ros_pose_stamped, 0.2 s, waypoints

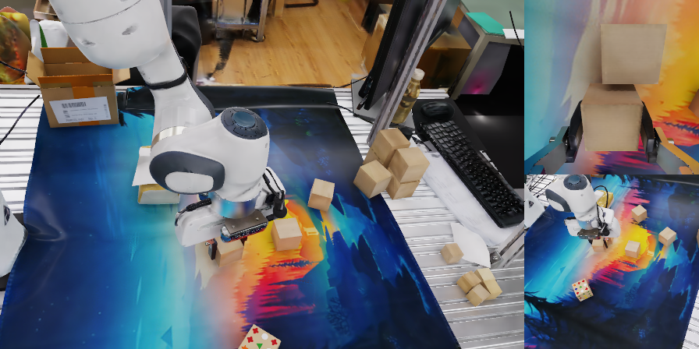R 442 -53 43, 1 0 -100, 95 30 0, 48. Camera 324 -537 778, 22 66 -72, 98 -17 14
pose: {position: {x: 0.4422, y: -0.0529, z: 0.0435}, orientation: {x: 0.592, y: 0.806, z: 0.001, w: 0.002}}
gripper: {position: 0.0484}

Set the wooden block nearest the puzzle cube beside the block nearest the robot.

pose: {position: {x: 0.4434, y: -0.0506, z: 0.0383}, orientation: {x: 0.592, y: 0.806, z: 0.000, w: -0.001}}
gripper: {position: 0.0064}
